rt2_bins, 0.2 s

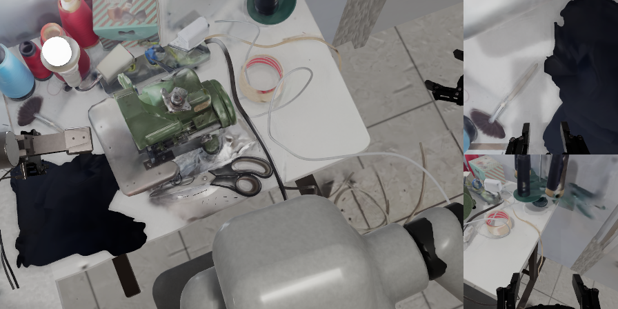R 261 -439 247, 76 30 -58, 39 -92 3, 70. L 469 298 37, 16 -13 -98, -95 24 -19, 42. Camera 7 76 1333, 23 -10 -97, -39 -92 0

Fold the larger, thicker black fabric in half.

0 128 128 128 128 128 128 0 128 131 125 131 128 126 107
